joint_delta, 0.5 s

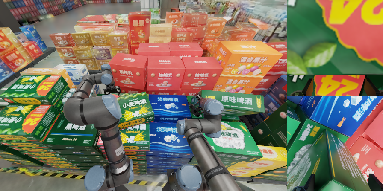R joints -88 -64 -136 -24 73 -122, 442 -443 1220, 70 -26 -67, 68 53 50, 87. L joints -77 -114 -80 -84 90 -181, 629 262 1094, -14 -4 -99, -25 97 -1, 87. Camera -120 -32 1865, 71 2 -71, -1 -100 -3

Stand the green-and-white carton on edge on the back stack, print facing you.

R526492531416458521499
